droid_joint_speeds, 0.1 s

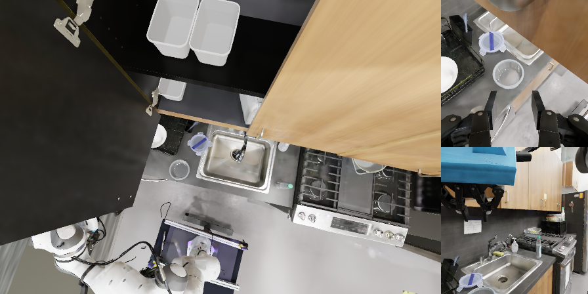R joints 16 0 62 -101 -40 78 121, 275 414 454, 52 -46 -72, -69 -73 -3, 42. Camera 460 -4 1379, 18 5 -98, 27 -96 0

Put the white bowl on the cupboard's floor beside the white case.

[0.05, -0.09, -0.11, -0.40, -0.01, 0.38, 0.08, 0.53]
